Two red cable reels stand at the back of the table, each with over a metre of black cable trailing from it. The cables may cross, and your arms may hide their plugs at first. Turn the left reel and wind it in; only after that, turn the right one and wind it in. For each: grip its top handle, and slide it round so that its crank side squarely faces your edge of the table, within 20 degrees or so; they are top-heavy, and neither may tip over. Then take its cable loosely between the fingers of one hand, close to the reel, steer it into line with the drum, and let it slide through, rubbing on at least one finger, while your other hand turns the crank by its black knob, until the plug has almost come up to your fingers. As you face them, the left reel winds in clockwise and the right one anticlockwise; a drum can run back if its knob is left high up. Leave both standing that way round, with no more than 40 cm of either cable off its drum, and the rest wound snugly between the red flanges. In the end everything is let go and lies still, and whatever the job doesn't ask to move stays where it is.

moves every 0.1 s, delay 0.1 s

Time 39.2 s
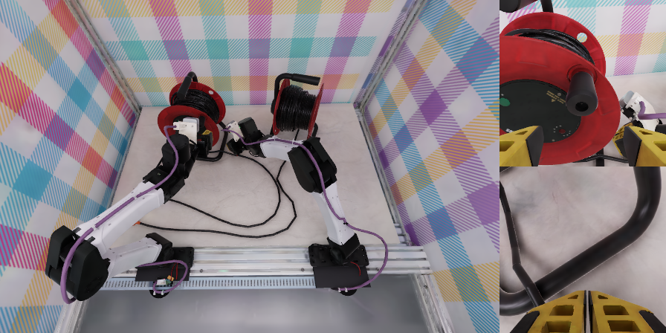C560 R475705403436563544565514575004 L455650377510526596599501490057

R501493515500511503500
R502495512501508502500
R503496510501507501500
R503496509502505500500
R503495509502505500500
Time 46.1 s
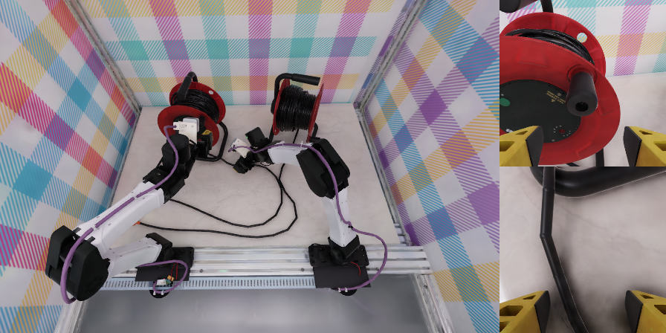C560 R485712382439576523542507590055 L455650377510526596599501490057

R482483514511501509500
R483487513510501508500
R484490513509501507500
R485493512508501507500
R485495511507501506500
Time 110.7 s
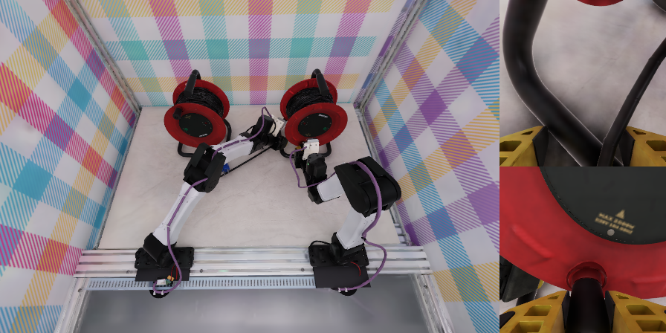C560 R555693391494526596600498506027 L535710415562560550571483432050

R541517497495502500490 L481552480487502513500
R542514498496502500490 L481552480487502513500
R542506499497502499490 L481553480487502513500
R541498501498503499490 L481552480487501513500
R541493502498503498490 L481552480487502513500
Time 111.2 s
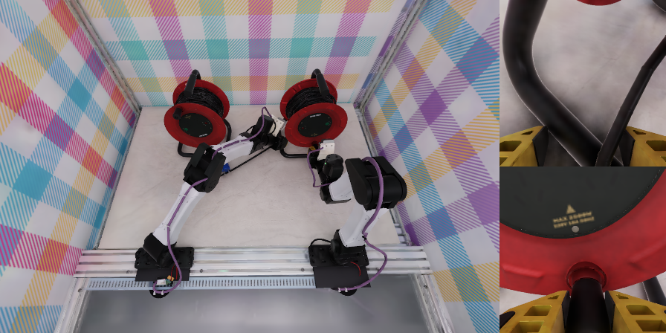C560 R569693391493525597600501507027 L535710415562560550572483432050

R542488503499504498490 L481552480487502513500
R539480505499504498490 L481553480487502513500
R536474506499503498490 L481553480487502513500
R534468507500503498490 L481552480487502513500
R533463508501503498490 L481553480487502513500
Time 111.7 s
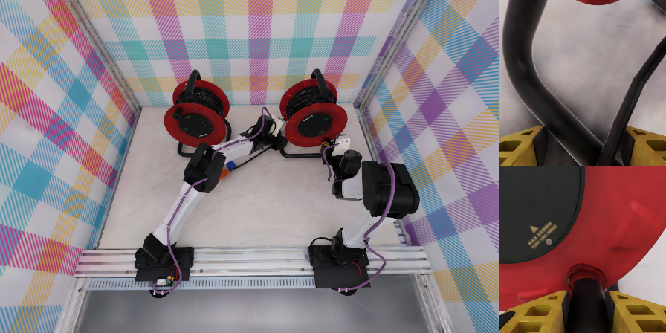C560 R581687393492522597600500508026 L535710415562560550572483432050

R526458507502503498490 L481553480487502513500
R520454507502502498490 L481553480487502513500
R516450506503502498490 L481552480488502513500
R513446506503501499490 L481553480488502514500
R504445505 L480553480488503514500
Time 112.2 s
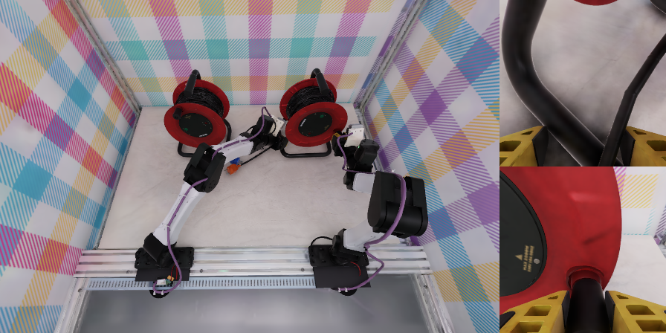C560 R588675395491523597600499509026 L536710415562560550572482433050

R498447503502500500490 L480553480488503514500
R495452501 L480553480488503514500
R493458500501500500490 L480553480488503514500
R493468499 L480553480488503514500
R492474499 L480553480488503514500
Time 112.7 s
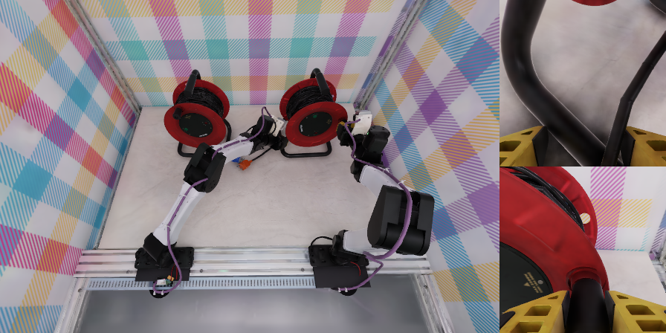C560 R588661397490523597599499510026 L536710415562560551572482433051

R492478498 L480553480488503514500
R491479497 L480553480488503514500
R491480497500501501490 L480553480488503514500
R491481497 L480553480488503514500
R490482497 L480553480488503514500
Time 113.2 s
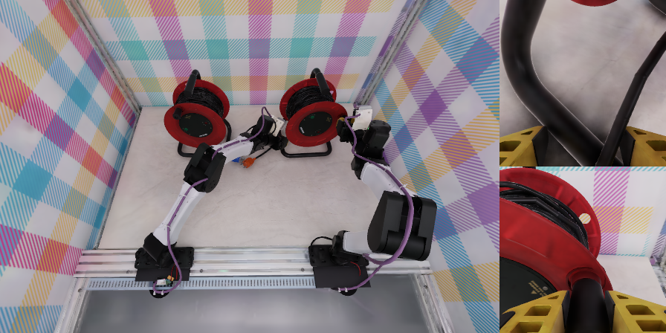C560 R587657398490523597599499511026 L536710415562560551572481433051

R490483496 L480553480488503514500
R492486496 L480553480488503514500
R494488496 L480553480488503514500
R495490496 L480553480488503514500
R495491496 L480553480488503514500
